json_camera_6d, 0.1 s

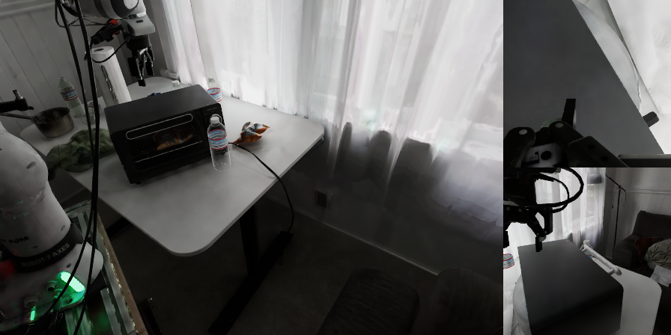R -363 -303 999, -2 74 67, 8 -67 74, 78. Camera 627, -7 -78 -62
{"arm": {"position": [-0.363, -0.303, 0.999], "rotation": [-0.996, -0.072, 0.047, 0.083, -0.671, 0.736], "gripper": 0.078}}

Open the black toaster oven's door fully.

{"arm": {"position": [-0.337, -0.296, 0.980], "rotation": [-0.999, 0.024, -0.020, -0.031, -0.676, 0.736], "gripper": 0.078}}
